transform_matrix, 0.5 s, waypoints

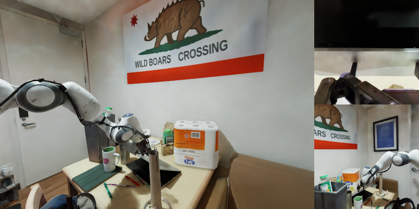R 794 -31 108, 39 -4 -92, 8 100 0, 88. Camera 230 -627 566, 74 66 -11, 66 -75 -2
matrix: -0.917 0.083 0.389 0.794 0.075 0.997 -0.036 -0.031 -0.391 -0.003 -0.920 0.108; gripper: 0.088

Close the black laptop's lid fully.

matrix: -0.949 0.083 0.303 0.751 0.080 0.997 -0.022 -0.026 -0.304 0.003 -0.953 0.021
